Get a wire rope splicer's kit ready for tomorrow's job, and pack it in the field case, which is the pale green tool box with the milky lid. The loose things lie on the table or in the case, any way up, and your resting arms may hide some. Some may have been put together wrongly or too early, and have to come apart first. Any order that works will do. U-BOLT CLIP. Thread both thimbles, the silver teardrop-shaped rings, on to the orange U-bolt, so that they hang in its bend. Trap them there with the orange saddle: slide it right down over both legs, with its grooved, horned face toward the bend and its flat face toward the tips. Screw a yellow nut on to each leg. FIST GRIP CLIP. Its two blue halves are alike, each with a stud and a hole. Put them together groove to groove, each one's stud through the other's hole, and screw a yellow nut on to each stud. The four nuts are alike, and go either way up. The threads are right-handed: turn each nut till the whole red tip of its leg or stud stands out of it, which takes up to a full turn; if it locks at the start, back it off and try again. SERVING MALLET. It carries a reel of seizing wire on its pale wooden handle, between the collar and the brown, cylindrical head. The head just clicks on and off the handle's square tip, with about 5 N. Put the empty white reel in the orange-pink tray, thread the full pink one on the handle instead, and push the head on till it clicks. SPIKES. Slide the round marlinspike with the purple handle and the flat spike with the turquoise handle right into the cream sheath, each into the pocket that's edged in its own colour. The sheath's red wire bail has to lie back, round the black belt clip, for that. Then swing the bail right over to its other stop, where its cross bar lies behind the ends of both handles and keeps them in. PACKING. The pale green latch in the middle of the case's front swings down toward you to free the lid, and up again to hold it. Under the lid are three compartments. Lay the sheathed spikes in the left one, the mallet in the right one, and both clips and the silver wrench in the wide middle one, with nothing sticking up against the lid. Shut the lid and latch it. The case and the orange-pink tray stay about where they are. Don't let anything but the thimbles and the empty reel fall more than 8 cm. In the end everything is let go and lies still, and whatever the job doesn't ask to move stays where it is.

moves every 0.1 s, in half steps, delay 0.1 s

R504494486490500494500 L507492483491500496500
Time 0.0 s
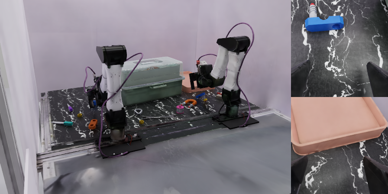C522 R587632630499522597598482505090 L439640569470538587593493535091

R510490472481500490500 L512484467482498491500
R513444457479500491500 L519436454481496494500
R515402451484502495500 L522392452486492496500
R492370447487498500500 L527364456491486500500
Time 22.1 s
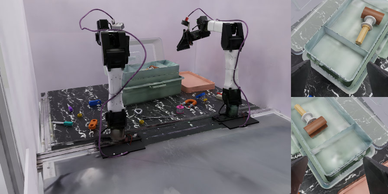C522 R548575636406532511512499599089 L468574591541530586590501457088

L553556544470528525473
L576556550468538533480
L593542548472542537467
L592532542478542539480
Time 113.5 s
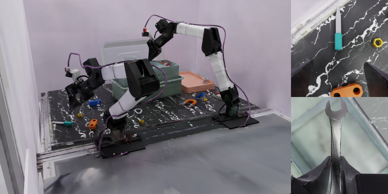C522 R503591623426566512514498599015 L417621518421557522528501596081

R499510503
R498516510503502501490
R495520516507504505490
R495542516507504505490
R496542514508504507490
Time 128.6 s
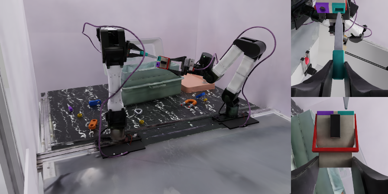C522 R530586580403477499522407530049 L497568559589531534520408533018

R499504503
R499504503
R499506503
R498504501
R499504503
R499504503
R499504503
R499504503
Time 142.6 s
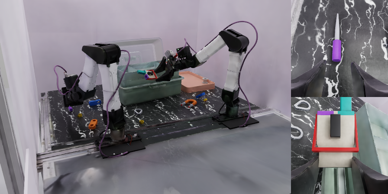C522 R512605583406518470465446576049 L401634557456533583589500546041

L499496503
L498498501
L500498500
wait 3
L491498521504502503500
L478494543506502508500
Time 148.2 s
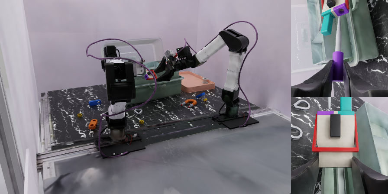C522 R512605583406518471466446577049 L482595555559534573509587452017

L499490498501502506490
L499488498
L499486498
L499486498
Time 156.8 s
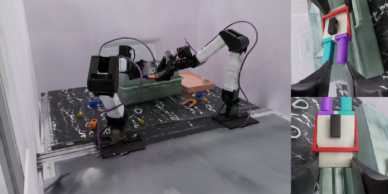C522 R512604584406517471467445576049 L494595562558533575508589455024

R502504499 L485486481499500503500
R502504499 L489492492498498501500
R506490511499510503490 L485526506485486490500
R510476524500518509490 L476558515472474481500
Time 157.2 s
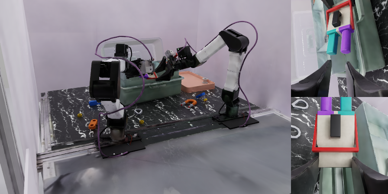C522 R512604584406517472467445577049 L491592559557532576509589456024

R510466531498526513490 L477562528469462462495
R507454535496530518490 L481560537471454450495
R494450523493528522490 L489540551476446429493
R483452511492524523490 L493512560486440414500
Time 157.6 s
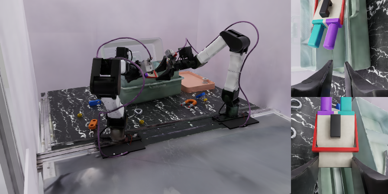C522 R512603587403514482477447582049 L489602563550534580534577446019

R480464506486522521490 L501490561494440404495
R480474504485522519490 L501480558498442399500
R482474505483522520490 L507474551502446393495
R487478509482522521490 L511466546506450388500
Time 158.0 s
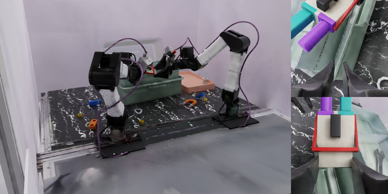C522 R510599587401506490488451587049 L491603571540520590575549456013

R490474510479522525490 L515454537509456377500
R491470509478522527490 L516446530514460368500
R492466506478522527490 L515444519515468370500
R492462506479520529490 L516444512516476372500
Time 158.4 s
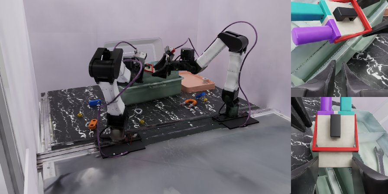C522 R509598588400498499500460592049 L496601575529501596596500471011

R494464506481518528490 L513448502514482382490
R497468506480516526490 L509450495513486389490
R498474505483512523490 L504454491514490407495
R499476503485510519490 L499460489512492421500
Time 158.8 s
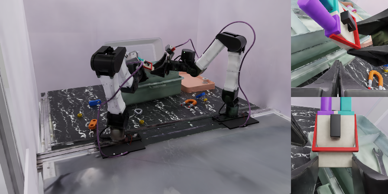C522 R508595588401489505508470595049 L500596575520486597585453476000

R499478503489508517490 L494468492510494438500
R501482502492508515490 L493474490509496448500
R501486502495506512490 L492482493506496465500
R502490504496506509490 L493492495505496479500
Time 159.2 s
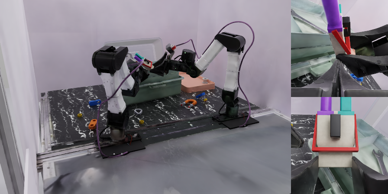C522 R507593588401485508512475596049 L500592574514477596570433474000

R502490504498506508490 L492500498502496490500
R501492502499504507490 L493506499500494496500
R503492501501504506490 L493512499
R501496502 L493512499
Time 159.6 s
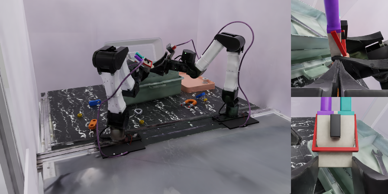C522 R507593588402483510514477596049 L500590573513475596567431473000

R501496502 L494512501
L496506500
hold
hold
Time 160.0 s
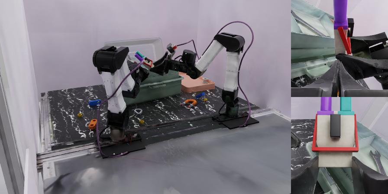C522 R507592589402482511515476596049 L499592574511476596567430475000

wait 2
L501494520
L504488541496498502500
L503482548
L504472546
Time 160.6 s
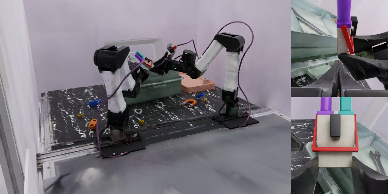C522 R507592589402482511515476596049 L500592577511477597567430476000

L502484526
L502500512496500500500
L500504509
L499500507
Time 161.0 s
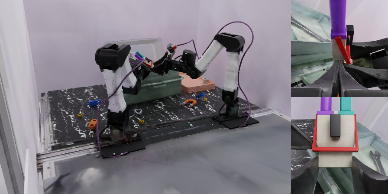C522 R507592589402482511515476596049 L501591579510477597568430476000

L499496507
L499496507
L500492516
L501488527
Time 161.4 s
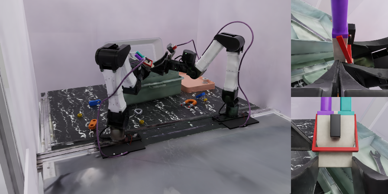C522 R507592589402482511515476596049 L501591579511478597568430477000

L507476521
L513470511502500499500
L513462500
R500500496 L514450492
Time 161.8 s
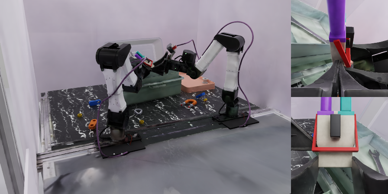C522 R508592589402482512517477596049 L502590581510480597568430478000

R500500496 L511440492
R500500496 L509436491506500499500
L505448497508500498500
L503464501508500498500
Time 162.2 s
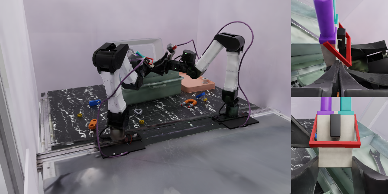C522 R507592589402482512516477596049 L503587580511481598568430479000

L499468512508500498500
L498466522511500499500
L498468526511500499500
L500468525511500499500
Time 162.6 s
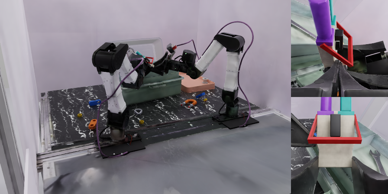C522 R507592589402482511515476596049 L504587581511482598568430480000

L499468514510500497500
L499472507510500497500
L498470505510500497500
L497470506510500497500
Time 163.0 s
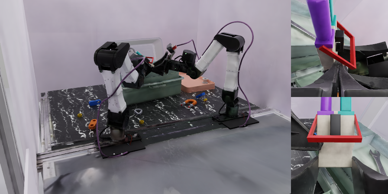C522 R507592589402482512516476596049 L505588582511482598568430479000

L497454499508500498500
L497438495508500498500
L489426492508500498500
L482414491512500496500
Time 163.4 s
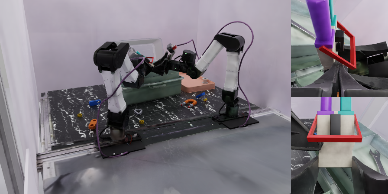C522 R507592589402482511515476596049 L504587582511484598569430480000

L477410492514500497500
L474412493512500498500
L468418495512500498500
L466420495512500496500
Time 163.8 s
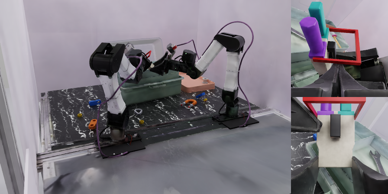C522 R507592589402481511515476596049 L502580581511482598569430479000

L461424496512500496500
L457426496513500495500
L452430499514500497500
L450440499514500497500
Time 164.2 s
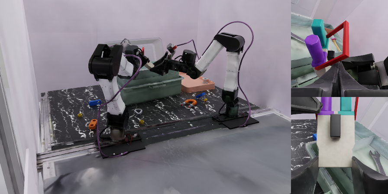C522 R507592589402482511515476596049 L496574580512481597568430478000

L452462503510500497500
L457484505
R501494502 L463494504504504498500
R502492504 L469500505502504499500
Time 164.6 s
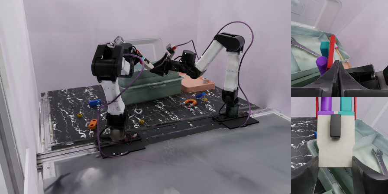C522 R507593588402484510514477596049 L488572581509478597568430478000

R502492504 L486502503
R502492504 L497502504
R502492504
R502490504
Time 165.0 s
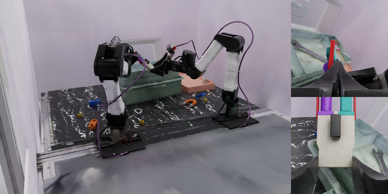C522 R507593588402484510514477596049 L486572582510478597568430477000

R502490504
R502492504
R502492504
R500492504
R500494504
R500496504 L496496500
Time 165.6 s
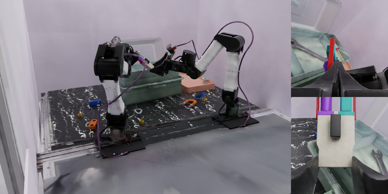C522 R507593588402483510514477596049 L487572582511478597567430476000

R500496504 L497496499
R500496504 L498498501
R499496503 L498496501
R499496503 L498498501
R499498503 L498498501
R499498503
hold
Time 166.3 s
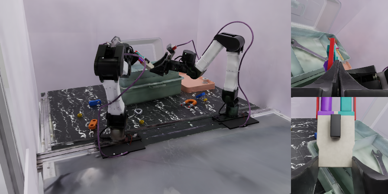C522 R507593588402482510514476596049 L487572582512478597567430476000

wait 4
R500500500 L496502502
L493506504
L492506502
L492508502
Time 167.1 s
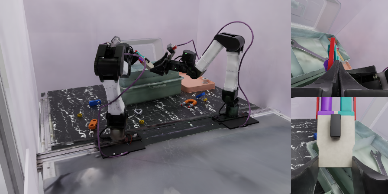C522 R507592588402482511515476596049 L487572582512478597567430476000

L508494485
L523482470496500502500
L531504438492506511500
L534528414488510520500
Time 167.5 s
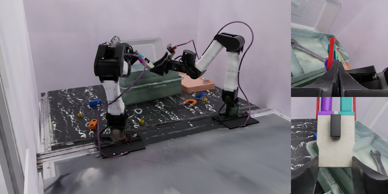C522 R507592588402482511515476596049 L488570579512478597567430476000

L531526422484528560514
L534530444475542597510
L540530472467554622521
L540530481465560630510
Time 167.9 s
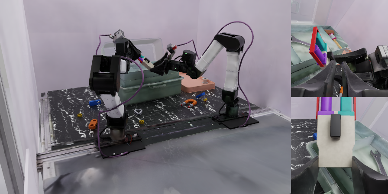C522 R507592588402482511515476596049 L491564571528486595583454469014

L551552473464566632517
L555572462462568633509
L545578456465564630516
L535570454467562626510
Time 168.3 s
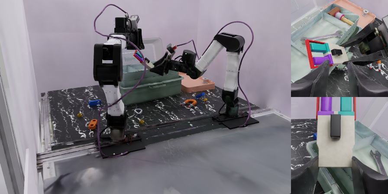C522 R507592588402482511515476596049 L497561571549521585586503450033

R496498480514478497490 L521572455472558621514
R492494459528456497490 L510576459473554621507
R493496440538438495490 L503584458473550612505
R494504433544428493490 L495582457476546603500
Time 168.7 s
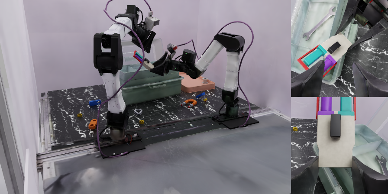C522 R507590583402482494500468595049 L504566569549555568558538428047

R499518442535440493490 L487570462480532578500
R501526450525452491490 L482554466485524558500
R502528470511470492490 L481532474489514535500
R502522487506484494490 L488516482493508522500
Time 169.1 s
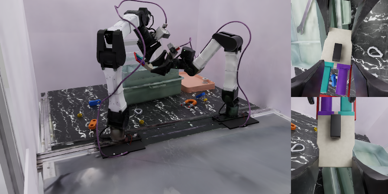C522 R507590575407486466476454585049 L503574566537573557534547419047

R498518501502494495490 L494508485495506512500
R498518508 L500508487497506506500
R495518512 L501508488496504505500
R496516514497504495490 L502508487496504505500
